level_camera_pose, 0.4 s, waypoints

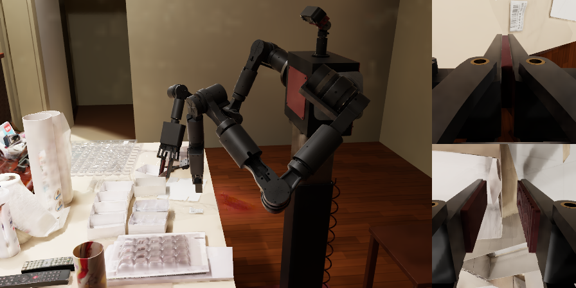R -219 710 1578, -19 91 -38, 89 0 -46, 26. L -57 603 1218, 1 90 43, 1 -43 90, 0. Camera 745, 0 34 94, 100 0 0
R445677645481591462589500454026 L486651555501590543501457590000

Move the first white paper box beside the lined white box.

R445677645480591463589500453001
